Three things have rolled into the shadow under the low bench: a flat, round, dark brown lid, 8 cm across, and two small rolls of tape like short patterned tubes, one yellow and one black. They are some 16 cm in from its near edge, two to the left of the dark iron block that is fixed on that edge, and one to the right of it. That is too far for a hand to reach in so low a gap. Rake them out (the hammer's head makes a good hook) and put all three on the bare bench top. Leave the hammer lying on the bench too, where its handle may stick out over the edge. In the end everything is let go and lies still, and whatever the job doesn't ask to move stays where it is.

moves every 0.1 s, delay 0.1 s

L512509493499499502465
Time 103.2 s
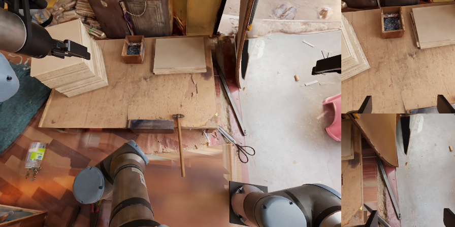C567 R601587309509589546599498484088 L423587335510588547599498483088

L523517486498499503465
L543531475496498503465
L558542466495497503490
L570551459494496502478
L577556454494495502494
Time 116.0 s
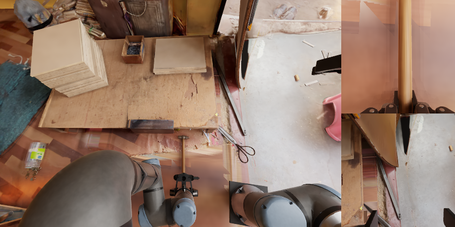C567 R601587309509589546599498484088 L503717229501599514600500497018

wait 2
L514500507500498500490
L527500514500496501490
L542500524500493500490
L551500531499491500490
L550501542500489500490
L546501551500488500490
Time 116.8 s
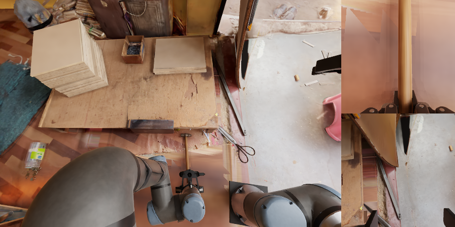C567 R601587309509589546599498484088 L511717234500599514600500502018

L540501559500488500490
L535500565500488500490
L530500565500488500490
L527500563500488500490
L512500549500488500490
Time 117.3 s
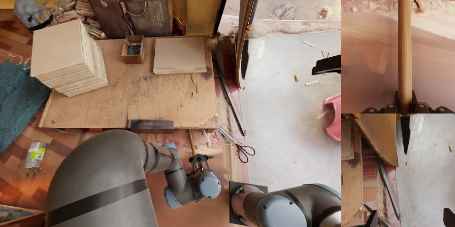C567 R601587309509589546599498484088 L525717252498599514599500516018

L498501536500488500490
L487501521500488500490
L480501510500488500490
L485501495500491500490
L493500483500494500490
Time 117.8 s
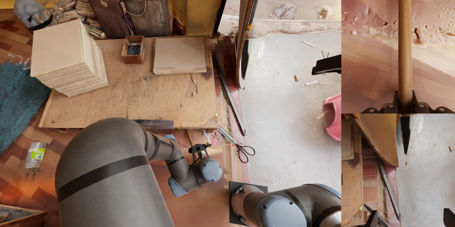C567 R601587309509589546599498484088 L524717260496599513596500526018

L500499469500496500490
L504499458
L503499449
L501499442
L498500441
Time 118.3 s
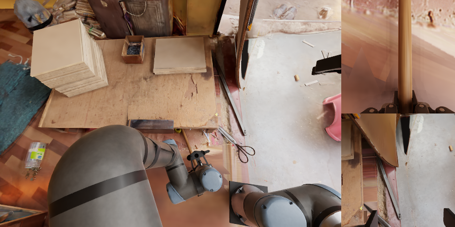C567 R601587309509589546599498484088 L523717251496599513595500531018

L494500441
L494500456
L495500470
L497500483
L499500492
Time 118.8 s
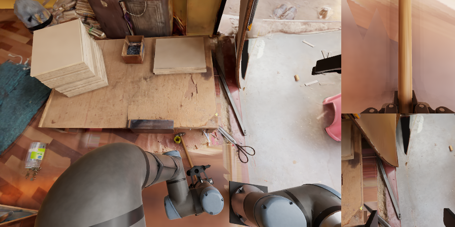C567 R601587309509589546599498484088 L521717236496599513595500531018

L500500497
hold
L501500503
L501500503
L501500503
L501500503
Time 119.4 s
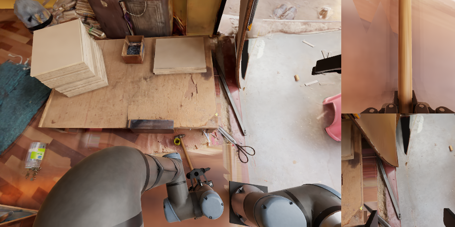C567 R601587309509589546599498484088 L521717234496599513595500531018

L500500502
hold
hold
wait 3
L505487504500502500490
L510474510500504500490
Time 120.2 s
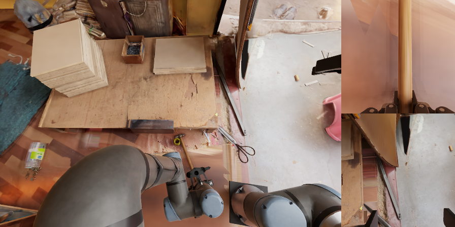C567 R601587309509589546599498484088 L521717235496599513595500531018

L509451516499508500490
L508432522499510500490
L499417528498513500490
L491407534498514499490
L483404542497514499490
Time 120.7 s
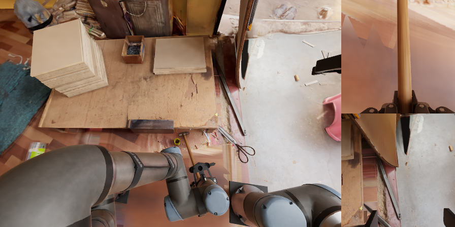C567 R601587309509589546599498484088 L523700241497599512598501522018

L478404549497514499490
L476407559497513499490
L476411566498513500490
L478410565498512500490
L479408563498511500490
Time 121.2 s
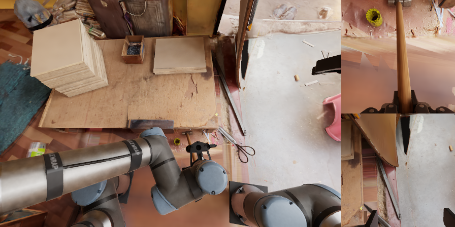C567 R601587309509589546599498484088 L518675255499600510600500509018

L480401549499509500490
L481395536499507500490
L480391524499506499490
L480388517500505499490
L468396521500504499490
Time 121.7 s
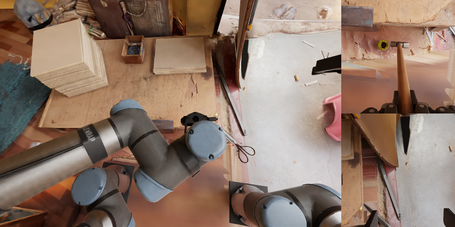C567 R601587309509589546599498484088 L512646270499600509600501500018

L457405527500503500490
L440429539
L427450549
L418470557
L412483562
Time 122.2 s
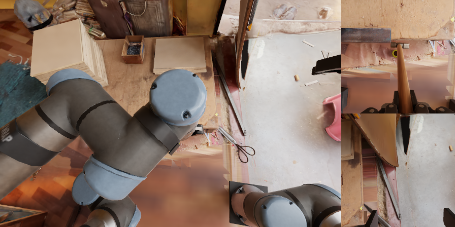C567 R601587309509589546599498484088 L498621280500600508600500497018

L409491563
L407496563
L404498559
L401498555
L397499547
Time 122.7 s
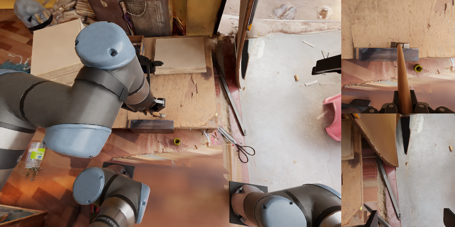C567 R601587309509589546599498484088 L472617299500600509600500497018

L394499540
L391500530
L389500522
L387501513
L386501506
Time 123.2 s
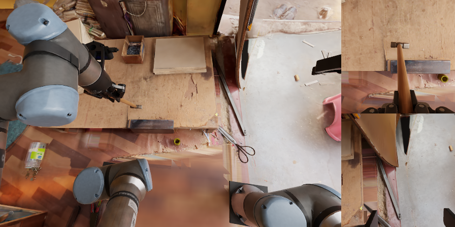C567 R601587309509589546599498484088 L440617312500600508600500497018

L386501498500502500490
L386501493
L388502483500507500490
L389503474500510499490
L395504460500517499490
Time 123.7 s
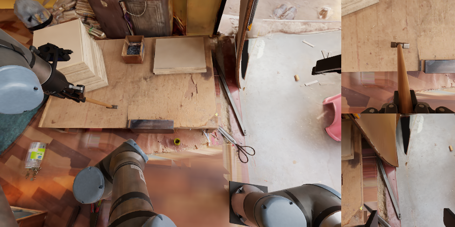C567 R601587309509589546599498484088 L406618312500600508600501494018

L400505449500522499490
L409506435500528500490
L417507425501533500490
L432507427501533500490
L445507431501531500490
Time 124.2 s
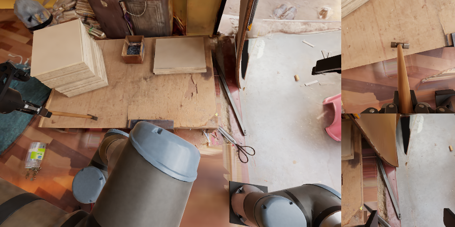C567 R601587309509589546599498484088 L377619297502600508596500471018

L464505450500523500490
L478503467500515500490
L489502481500508500490
L495501491500504500490
L498501496
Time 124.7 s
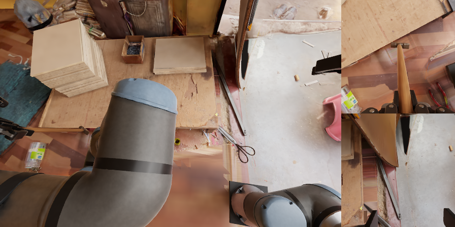C567 R601587309509589546599498484088 L365621283504600507587500450018

L499500498
hold
hold
hold
hold
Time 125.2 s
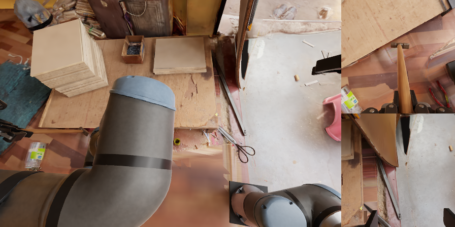C567 R601587309509589546599498484088 L365621282504600507586500449018

hold
L502513495500495500490
L505526488500491500490
L505548488500491500490
L504564489500492500490
L502577493500495500490
L501584496500497500490
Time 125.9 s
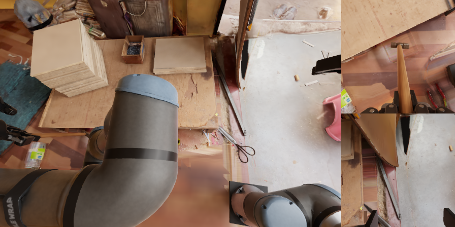C567 R601587309509589546599498484088 L366632280504600508590500456018

L498582492
L495577486
L486563468
L479550451
L471541435
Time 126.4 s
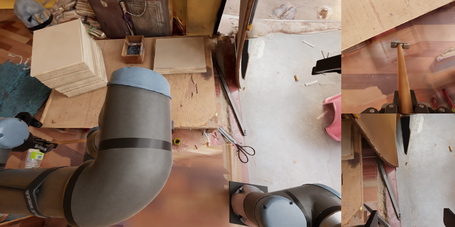C567 R601587309509589546599498484088 L364653276503600508590500457018

L467536424
L464537419
L465541417
L466547421
L468552426
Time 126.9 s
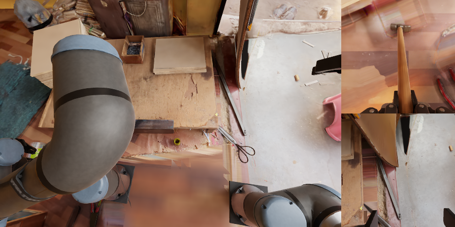C567 R601587309509589546599498484088 L354665255503600508590500457018

L481555452
L493556478
L510558514
L522559544501500499490
L532562564
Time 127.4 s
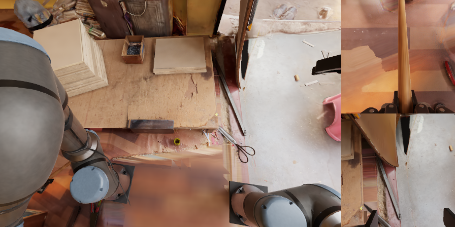C567 R601587309509589546599498484088 L348681243503600508590500457018

L538564575
L541569570502500499490
L542573562
L541565557503500499490
L540557555
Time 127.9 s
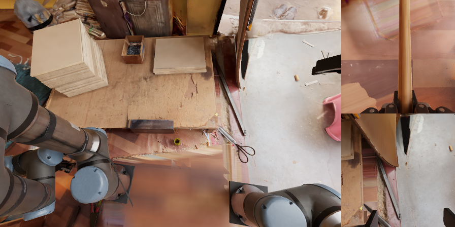C567 R601587309509589546599498484088 L358701262504600509590500457018

L538542557
L536531560
L535523562
L534518564
L532515563501500499490
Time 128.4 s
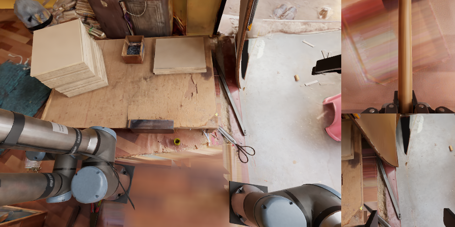C567 R601587309509589546599498484088 L369713279505599511590500457018

L531514562
L524511552501492499490
L519508542501483500490
L511505523501479500490
L505503508500477500490
